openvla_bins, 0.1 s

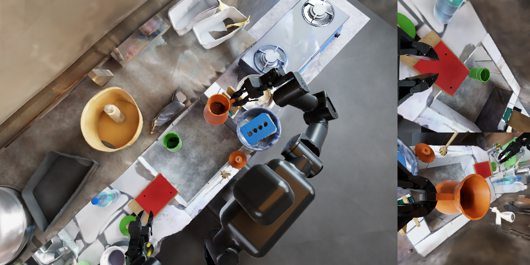R 169 -145 1077, -63 39 67, -39 -91 17, 16. L -258 404 1123, 5 -45 89, 100 7 -2, 29. Camera 1472, 0 -19 -98

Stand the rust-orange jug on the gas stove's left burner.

147 115 129 128 131 145 0 133 106 135 127 128 130 80
